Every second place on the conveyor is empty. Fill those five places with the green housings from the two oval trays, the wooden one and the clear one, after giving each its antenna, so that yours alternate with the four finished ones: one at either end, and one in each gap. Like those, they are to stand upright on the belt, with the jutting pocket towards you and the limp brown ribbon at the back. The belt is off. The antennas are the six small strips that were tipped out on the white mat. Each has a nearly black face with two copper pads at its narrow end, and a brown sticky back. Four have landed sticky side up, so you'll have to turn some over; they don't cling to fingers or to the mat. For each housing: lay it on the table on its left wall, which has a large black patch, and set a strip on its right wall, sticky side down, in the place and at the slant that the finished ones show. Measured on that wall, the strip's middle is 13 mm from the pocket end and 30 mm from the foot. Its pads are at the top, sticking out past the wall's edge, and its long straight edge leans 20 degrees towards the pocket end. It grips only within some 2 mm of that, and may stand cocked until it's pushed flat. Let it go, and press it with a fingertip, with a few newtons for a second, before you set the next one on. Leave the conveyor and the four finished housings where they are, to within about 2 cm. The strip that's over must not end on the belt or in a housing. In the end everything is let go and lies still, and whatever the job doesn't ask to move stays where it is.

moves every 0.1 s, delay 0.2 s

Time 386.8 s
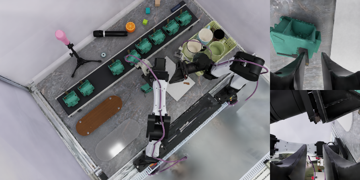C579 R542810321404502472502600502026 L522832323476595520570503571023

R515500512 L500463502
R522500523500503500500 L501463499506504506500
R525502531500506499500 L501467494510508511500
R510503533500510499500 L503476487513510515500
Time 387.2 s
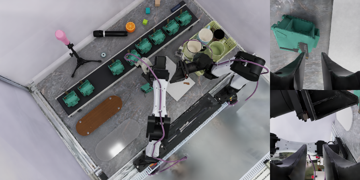C579 R545809324404501474501600502026 L522825325476595522570501571023

R494504534499513499500 L504475487518511517500
R487506527499512498500 L503472497520509515500
R487505521499509498500 L502475502523508516540
R490504516499507499500 L501480503525508518540
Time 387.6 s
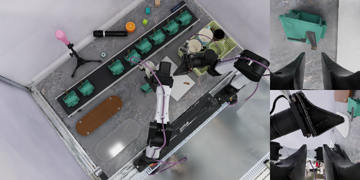C579 R548808333402501482501600503026 L524825317470591527576507564023

R493505511499505498500 L503487498527508520540
R494506509499504498500 L505486498529508520522
R494505509499503498500 L505483503532507520517
R495505508499503498500 L504482505534505519507
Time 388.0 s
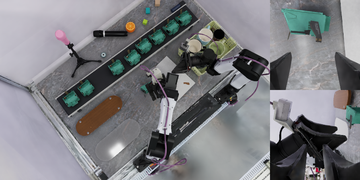C579 R546808335401501486500600503026 L525827312461582542582511556071

R495505507499503498500 L504483504535503519500
R497505505 L505484503536501518500
R499504503 L505484502538498516500
R499502501 L506484502539496514500
